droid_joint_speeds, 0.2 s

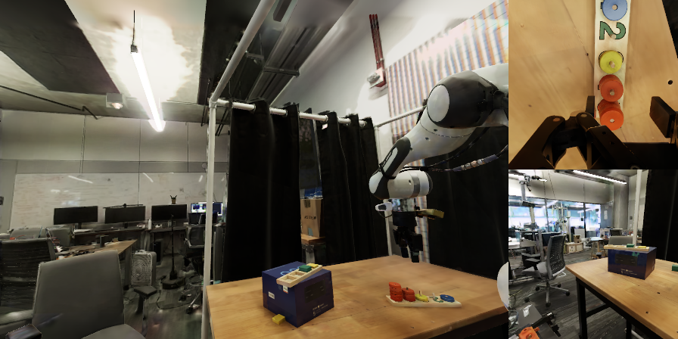R joints -32 3 -4 -119 1 122 -96, 449 -325 153, -1 0 -100, -86 52 1, 53. Camera -57 508 389, 90 -40 15, -40 -92 -5

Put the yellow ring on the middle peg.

[0.02, 0.00, -0.02, 0.00, 0.00, 0.00, 0.00, 0.35]
